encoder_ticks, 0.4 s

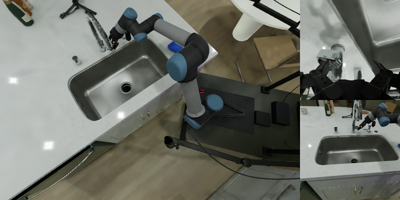R joints -160 -55 73 -129 -55 125, 523 -645 910, 64 -9 -77, 15 99 1, 85. Camera 487 121 1781, -10 -29 -95, -94 34 0
225,1423,2878,575,1417,3474,85

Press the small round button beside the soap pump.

224,1419,2879,577,1418,3474,81
